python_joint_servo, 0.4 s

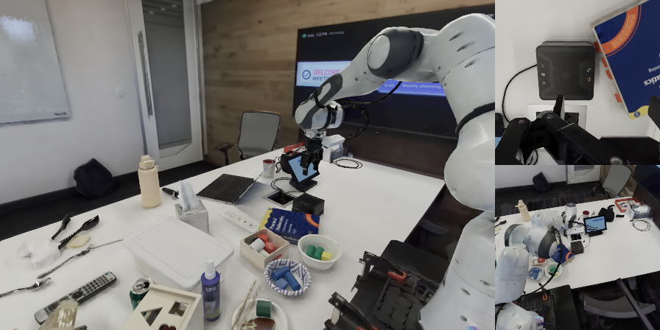R joints -39 44 3 -87 -3 130 -35, 571 -423 235, -1 1 -100, 2 100 1, 87. Camera 89 532 647, 63 -70 -35, -74 -68 2
arm.servo_j([-0.685, 0.759, 0.054, -1.513, -0.057, 2.273, -0.604])
arm.gripper.move(0.087)

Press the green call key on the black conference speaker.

arm.servo_j([-0.687, 0.773, 0.056, -1.496, -0.059, 2.275, -0.606])
arm.gripper.move(0.088)
